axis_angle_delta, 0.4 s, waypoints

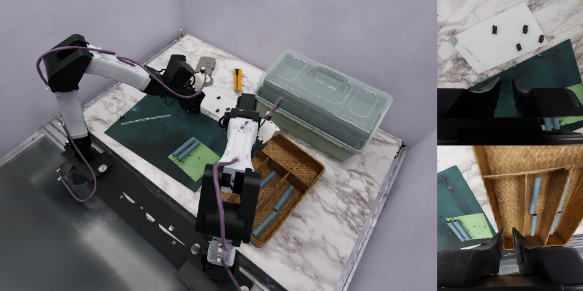R 291 -169 107, 28 -7 -96, -21 -98 1, 20. L 403 124 51, 62 -25 -74, -36 -93 1, 26. Camera -58 -349 831, 41 32 -85, 62 -79 0

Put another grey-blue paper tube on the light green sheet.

right position: 2.1 -7.0 0.1; rotation: 0.69 -0.62 0.37 4.0; gripper: 2.0
left position: 4.9 -4.6 0.4; rotation: 0.04 -0.18 0.98 8.3; gripper: 2.6
